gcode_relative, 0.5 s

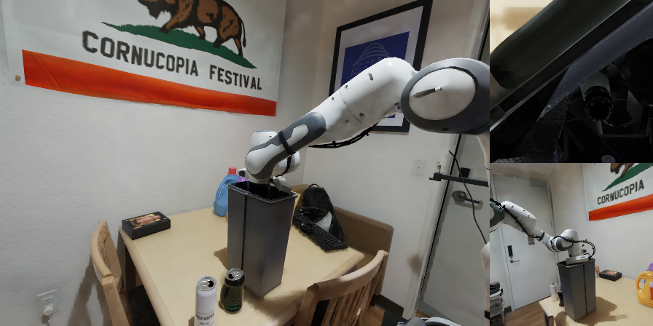R 618 -110 219, 5 -8 -100, -69 72 -9, 59. Camera 194 502 569, 62 -76 -17, -76 -64 7

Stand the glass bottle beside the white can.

G91 G1 X0.2 Y0.4 Z-0.3 A-0.1 B0.3 C-0.1 S19.7
